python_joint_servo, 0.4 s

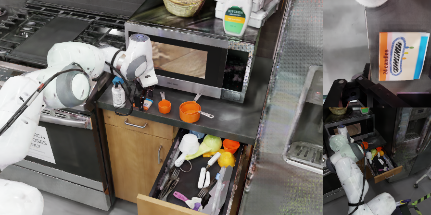R joints 16 62 -21 -64 22 128 80, 791 49 13, 10 1 -100, 99 6 10, 88. Camera -221 -540 981, 68 34 -65, 45 -89 0
arm.servo_j([0.286, 1.082, -0.362, -1.113, 0.389, 2.238, 1.403])
arm.gripper.move(0.088)

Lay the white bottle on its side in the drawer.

arm.servo_j([0.301, 1.022, -0.372, -1.153, 0.386, 2.217, 1.398])
arm.gripper.move(0.089)
